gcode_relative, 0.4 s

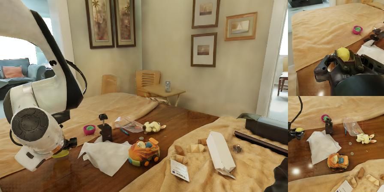R 360 223 43, 31 71 -64, 92 -39 1, 54. Camera 203 -447 417, 63 73 -27, 75 -66 -1

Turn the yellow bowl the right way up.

G91 G1 X-0.3 Y-0.5 Z-0.4 A0.2 B0.1 C-0.1 S13.9
